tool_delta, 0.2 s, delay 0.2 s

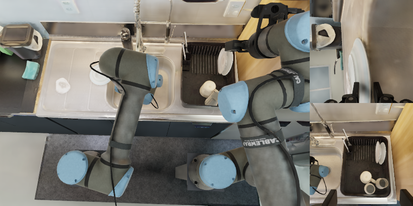R 284 606 385, 0 89 46, 100 1 -3, 88. L -274 1196 569, -94 26 23, 26 96 -6, 23. Camera 1204, -1 95 31, 100 1 0

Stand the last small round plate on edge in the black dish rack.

L500492498500500500477
